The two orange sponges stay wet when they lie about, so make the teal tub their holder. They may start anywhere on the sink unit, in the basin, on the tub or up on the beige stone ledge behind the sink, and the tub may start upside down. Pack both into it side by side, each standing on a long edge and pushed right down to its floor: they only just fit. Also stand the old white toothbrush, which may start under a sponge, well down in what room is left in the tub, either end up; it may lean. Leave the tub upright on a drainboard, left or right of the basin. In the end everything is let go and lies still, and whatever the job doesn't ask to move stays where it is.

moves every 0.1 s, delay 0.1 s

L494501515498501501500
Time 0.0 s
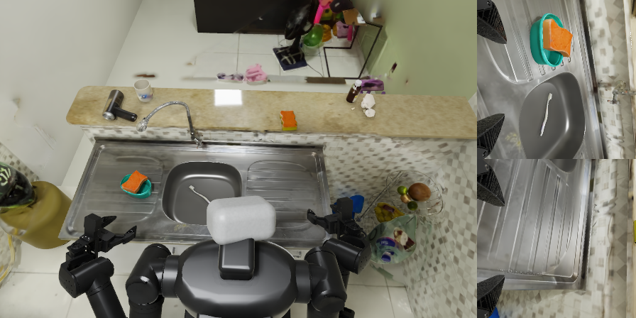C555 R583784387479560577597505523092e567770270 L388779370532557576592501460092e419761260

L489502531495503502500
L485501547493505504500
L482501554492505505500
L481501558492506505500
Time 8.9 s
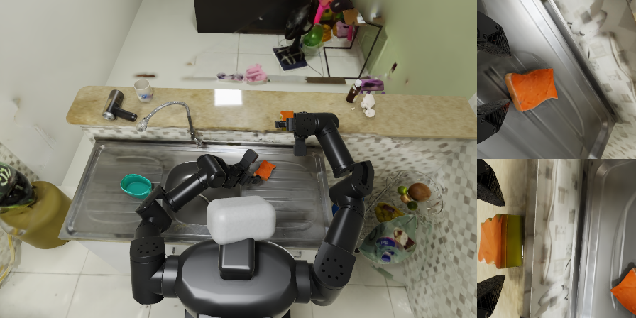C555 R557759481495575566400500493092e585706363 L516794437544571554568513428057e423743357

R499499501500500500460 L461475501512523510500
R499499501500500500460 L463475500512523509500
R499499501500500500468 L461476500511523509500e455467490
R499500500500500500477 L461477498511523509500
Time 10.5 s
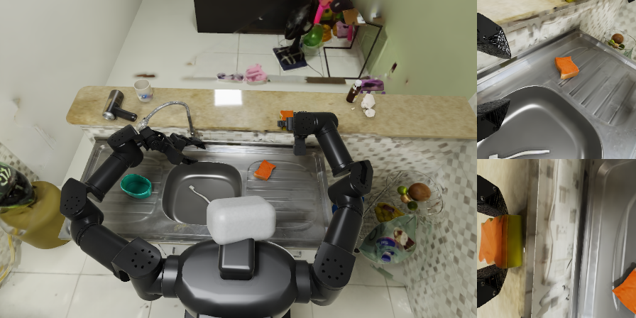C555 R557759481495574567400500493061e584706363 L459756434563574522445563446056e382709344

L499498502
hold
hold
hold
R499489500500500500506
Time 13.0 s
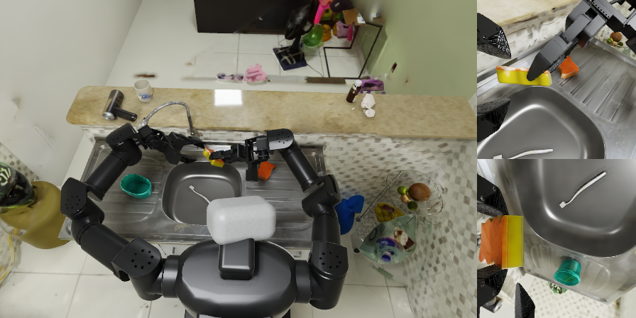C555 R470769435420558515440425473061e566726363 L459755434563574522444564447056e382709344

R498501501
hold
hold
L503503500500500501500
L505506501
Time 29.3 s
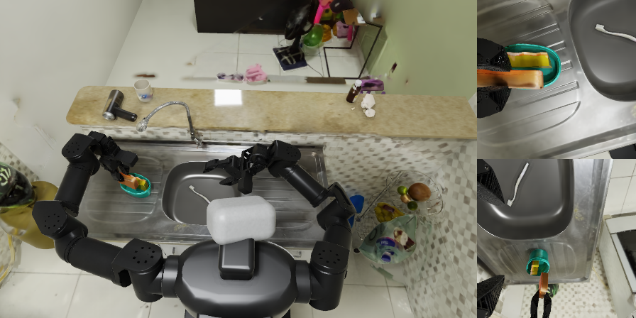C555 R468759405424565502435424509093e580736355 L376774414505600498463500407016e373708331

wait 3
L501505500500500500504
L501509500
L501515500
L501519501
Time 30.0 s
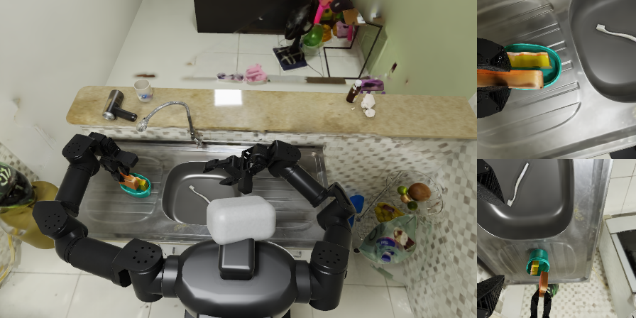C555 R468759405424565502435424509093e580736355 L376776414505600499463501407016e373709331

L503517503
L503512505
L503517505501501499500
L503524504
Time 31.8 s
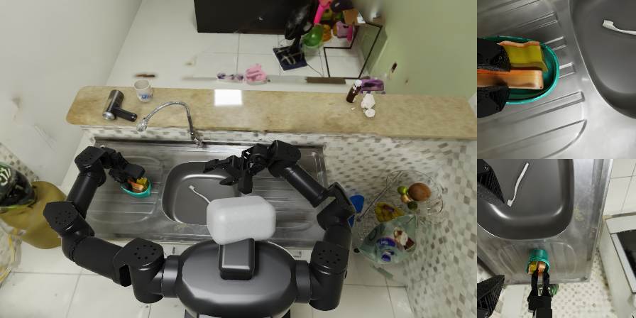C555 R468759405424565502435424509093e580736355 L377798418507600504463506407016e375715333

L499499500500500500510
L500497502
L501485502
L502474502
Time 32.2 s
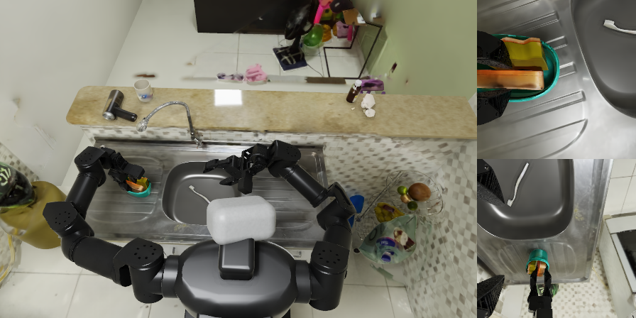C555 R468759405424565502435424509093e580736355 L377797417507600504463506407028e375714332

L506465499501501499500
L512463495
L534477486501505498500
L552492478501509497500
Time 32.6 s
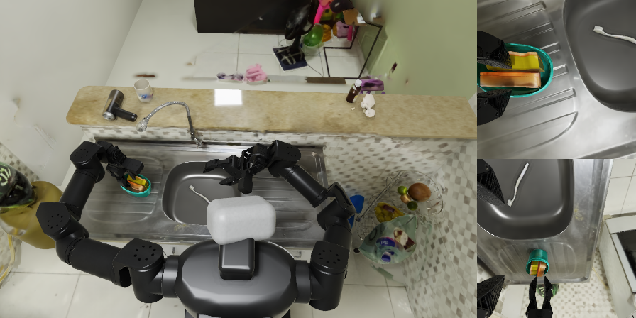C555 R468759405424565502435424509093e580736355 L382785415508600503462506408028e373711329

L562508480500511496500
L562517486500510496500
L562527495499509496500
L562532501499510497500e517529520
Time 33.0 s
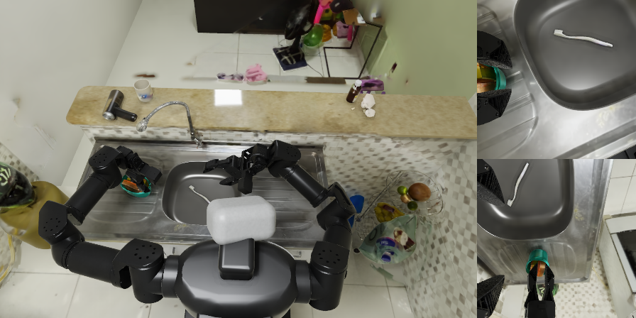C555 R468759405424565502435424509093e580736355 L405789410514599502451509413028e373712327

L559536507499509497500e523535524
L559537512500508495500
L552539518500507495500
L549542520500507496500
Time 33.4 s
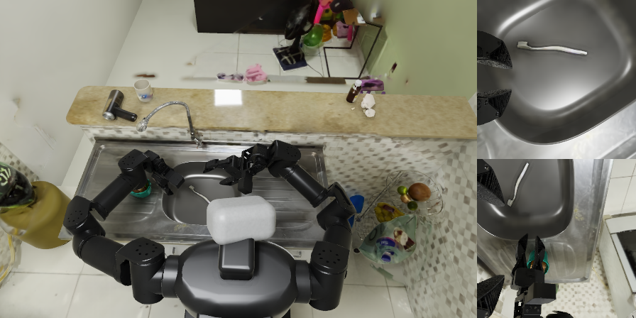C555 R468759405424565502435424509093e580736355 L428804415518598500441511420028e382724338

L543542522500506497500
L539539523500505498500
L526527518500503498500
L517516511
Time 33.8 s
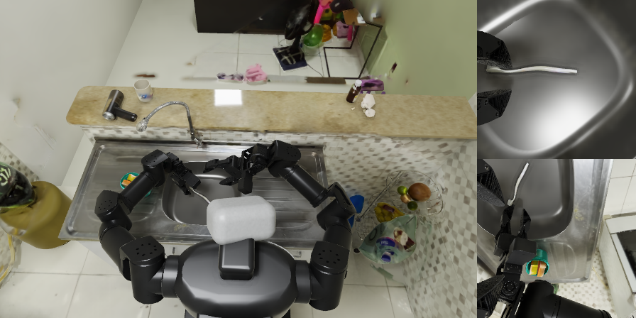C555 R468759405424565502435424509093e580736355 L444820424521598498435513426028e397733349

L506506507
L504501502
L501499501
L501499501
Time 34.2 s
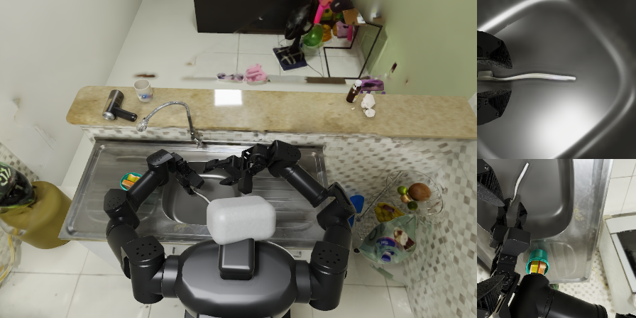C555 R468759405424565502435424509093e580736355 L447823426522597498434513426028e401734352

L501499501
L501499501
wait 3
L501504501
L502509501
L506519500
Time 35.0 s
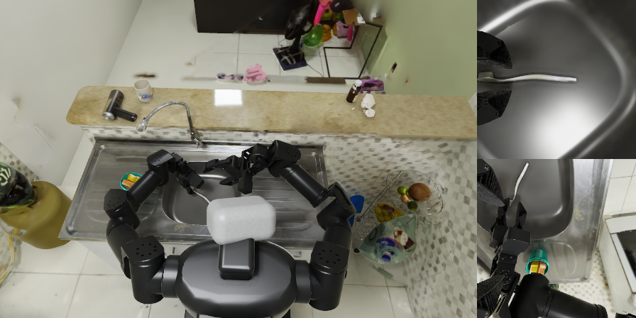C555 R468759405424565502435424509093e580736355 L447824426522597499435514426028e402735352

L509528499
L509528497
L507523497
L504516498
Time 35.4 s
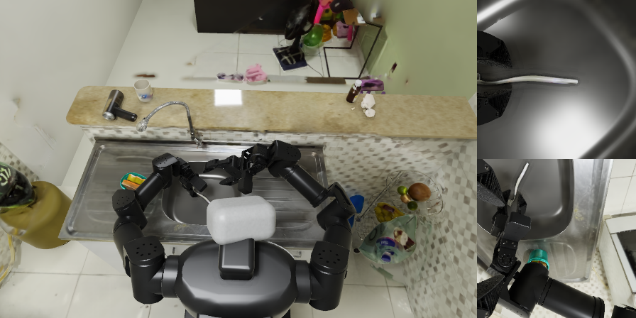C555 R468759405424565502435424509093e580736355 L449833427522597499434514426028e408737354

L503511498
L503507498
L503505498
L502504498500500500472
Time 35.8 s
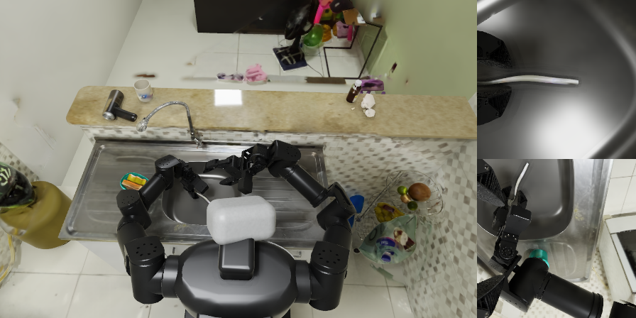C555 R468759405424565502435424509093e580736355 L450837427522597499435514426028e410738355

L501503498500500500472
L501503498499500500481
L500502498499500500492
L500502498499500501492
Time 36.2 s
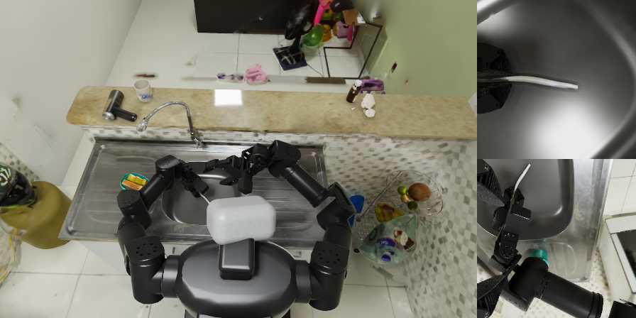C555 R468759405424565502435424509093e580736355 L451837427523597499435515426009e411739355

L500502498500500501492
L500502498
L499502498
L499502498
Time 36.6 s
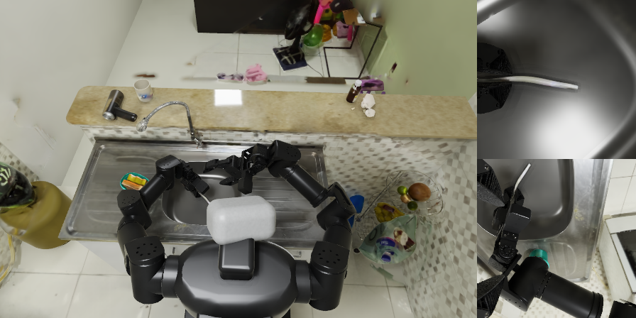C555 R468759405424565502435424509093e580736355 L451837427522597499434514426009e410739355

L499502498
L499502498
L499502498
L499502498
L499502498
L499502498
L499502498
L499502498
L499502498
L499502498
L499490498499500500506
L499479498
L490460504504502501500
L480447507507504502500
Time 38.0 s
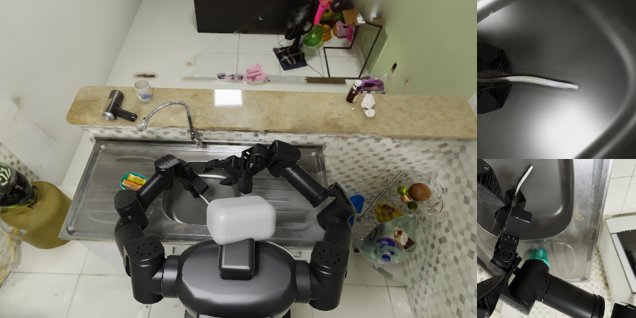C555 R468759405424565502435424509093e580736355 L450833425521598497434512426009e406737353

L468440508510506503500
L463439507511507504500
L459441506512506506500
L458442507514505507500e465480475
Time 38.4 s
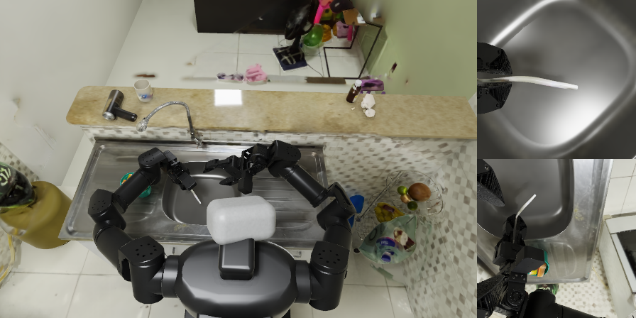C555 R468759405424565502435424509093e580736355 L436811425515599508427516434009e390728346

L455445507515504508500e467480471
L454447506516503508500
L451449505517500511500
L449451504518498513500
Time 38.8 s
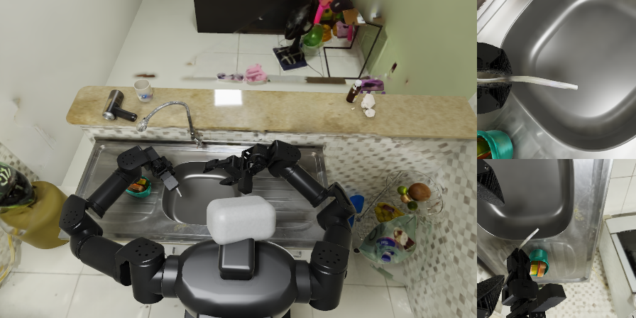C555 R468759405424565502435424509093e580736355 L416791427502596527421518441009e378719334

L449455503518495515500
L447459502518493516500
L451465501517492516500
L452469501516490517500
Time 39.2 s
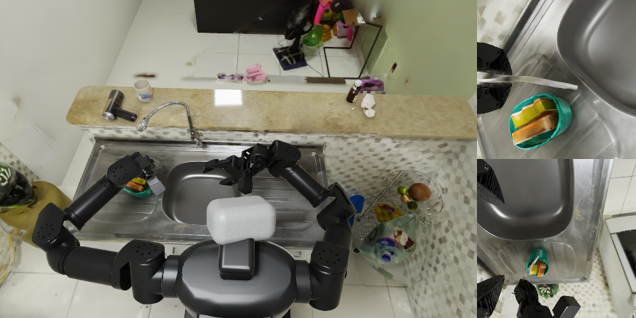C555 R468759405424565502435424509093e580736355 L393774428476584549422514439009e369709321

L456478500514488518500
L458483499513487517500
L462490499512487516500
L461494499512485517500
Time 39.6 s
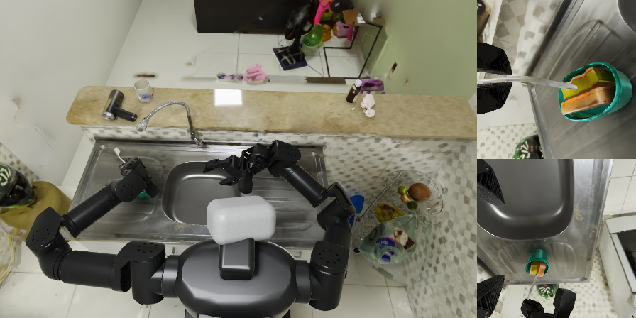C555 R468759405424565502435424509093e580736355 L373764428445561557432508427009e368708316

L469500500510487514500
L473502500508489512500
L481501501506492509500e507522506
L490502501504495505500e506518504
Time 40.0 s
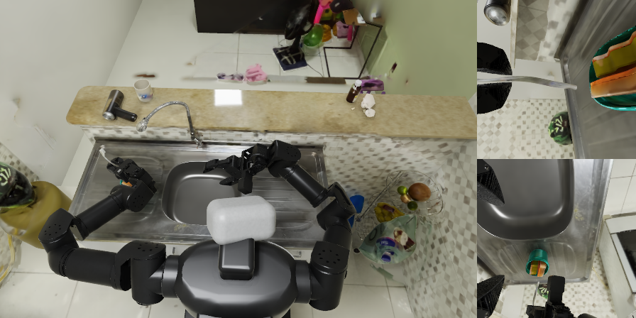C555 R468759405424565502435424509093e580736355 L359762427424539552445504417009e370715320

L496499501502497501500
L499497502
L501496502
L502496502
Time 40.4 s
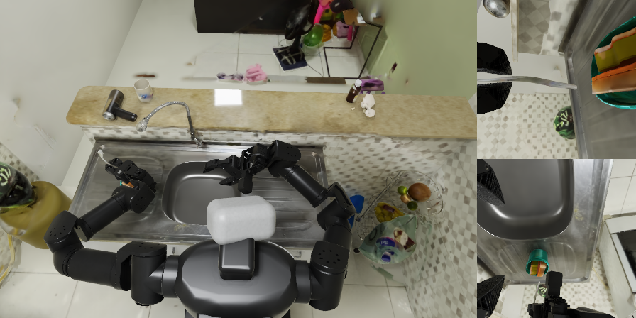C555 R468759405424565502435424509093e580736355 L357764427421536550448504415009e371719321

L502496502
L502496502
L502497502
L501498501
hold
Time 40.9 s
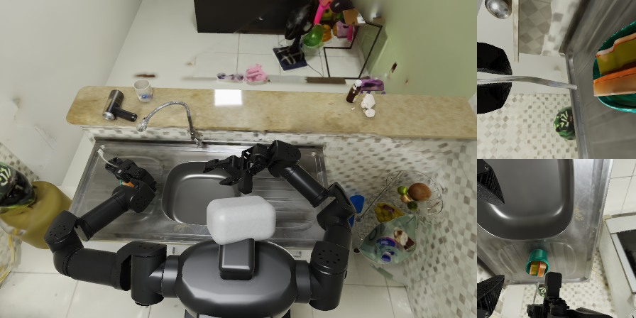C555 R468759405424565502435424509093e580736355 L357763428421536550448505415009e371719321

hold
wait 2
L500504501501500499490
L501508502
L502516503502500499492
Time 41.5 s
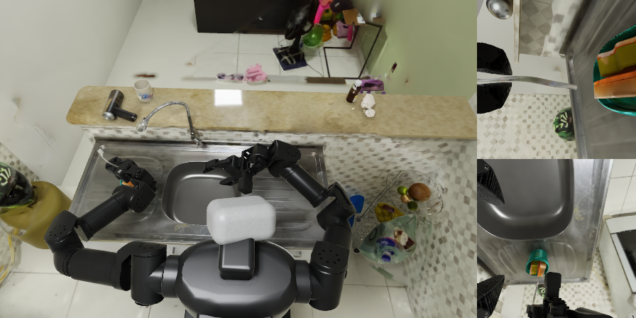C555 R468759405424565502435424509093e580736355 L357763428422536551448506415009e372719321

L503521504502499498492
L504523501
L505520499
L504524498
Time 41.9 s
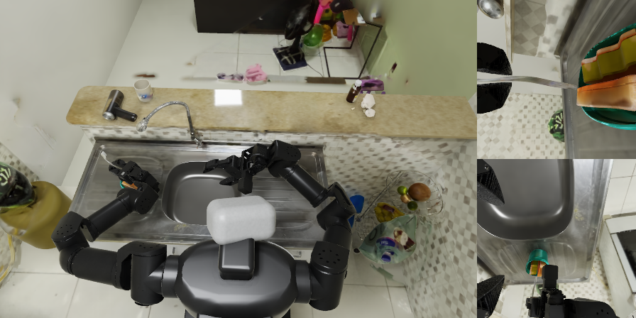C555 R468759405424565502435424509093e580736355 L358770429422536551449509414008e374724323

L503528498
L502527498
L502524498
L501521498
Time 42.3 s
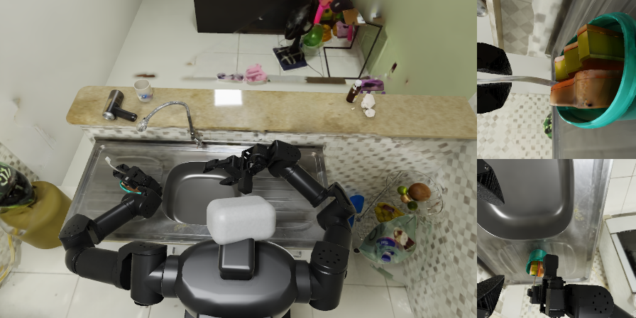C555 R468759405424565502435424509093e580736355 L359779429422536551449509415008e376729324

L501519498
L500513499
L501509499
L500505499
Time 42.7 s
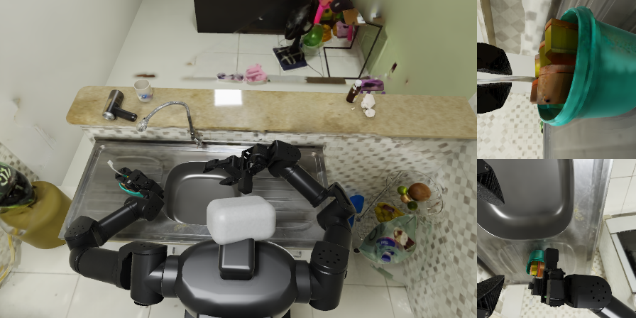C555 R468759405424565502435424509093e580736355 L360784429422536550449509414008e378732324

L501504499
L500502499
L500502499
L500502499
L500502499
L500502499
L500502499
L500502499
L500502499
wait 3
L500501499500500500532
L500501499500500500532
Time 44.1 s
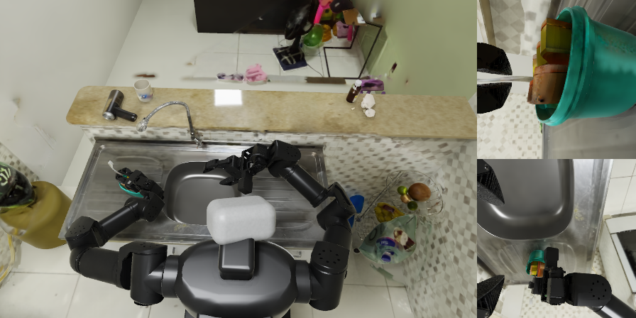C555 R468759405424565502435424509093e580736355 L360785429422536551449509415011e378732324

L500500501501500500526
L500497502501500500510
L501497502
L500497502
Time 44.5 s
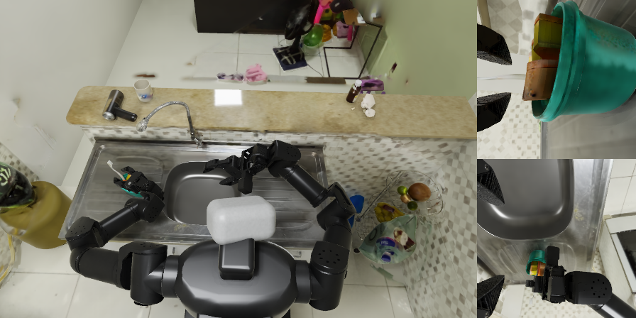C555 R468759405424565502435424509093e580736355 L360786428422536551449508415039e378732324

L500497501
hold
L501498499
L502497498
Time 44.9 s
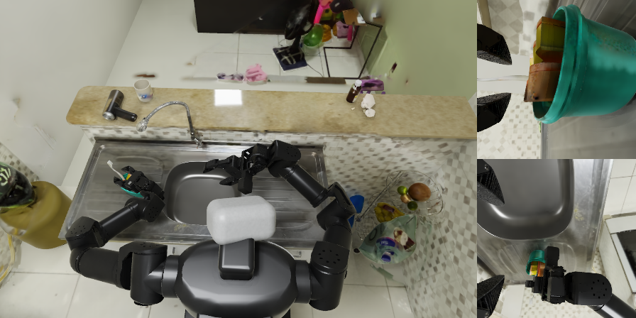C555 R468759405424565502435424509093e580736355 L360786428422536551449509415039e378732324

L516492489
L529486479
L533488478
L529490480
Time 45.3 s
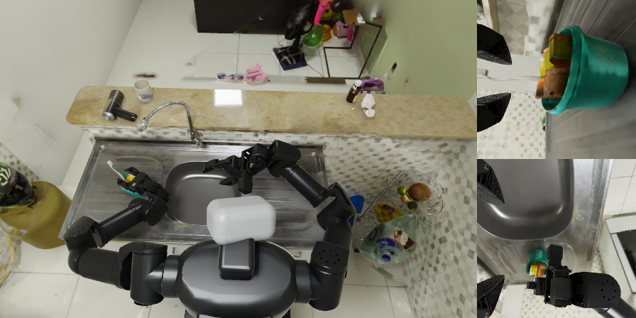C555 R468759405424565502435424509093e580736355 L368781423421536550449509414039e377731323

L520493486
L513497492
L505500496
L502501498
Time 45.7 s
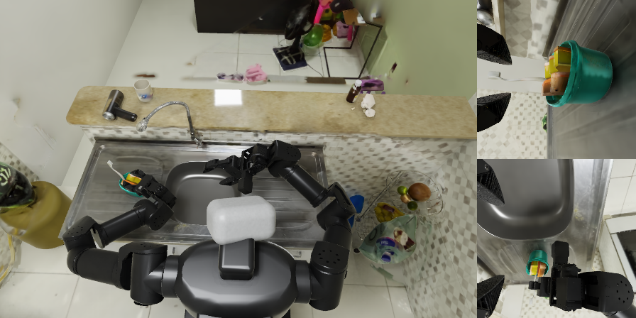C555 R468759405424565502435424509093e580736355 L375778419422536551449509415039e377731323

L501502499
L500502499
L500502499
L500502499
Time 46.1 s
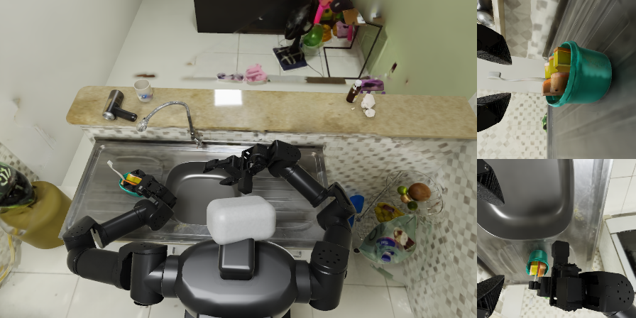C555 R468759405424565502435424509093e580736355 L375778419422536551449509415039e377731323

hold
hold
hold
hold
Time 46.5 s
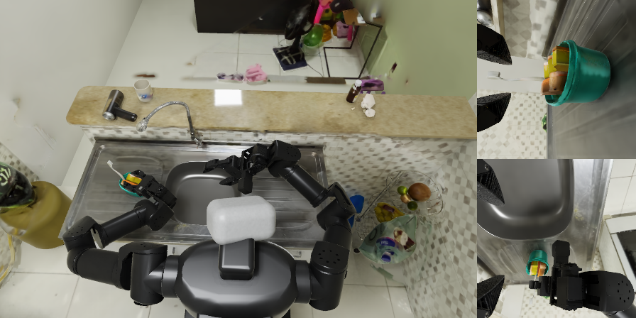C555 R468759405424565502435424509093e580736355 L375778418422536551449509415039e377731323

hold
hold
hold
hold
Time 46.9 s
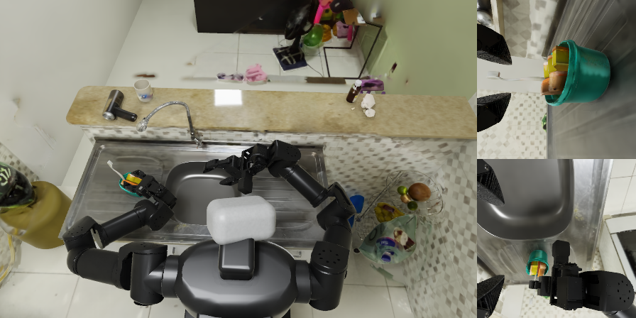C555 R468759405424565502435424509093e580736355 L375778418422536551449509415039e377731323

done
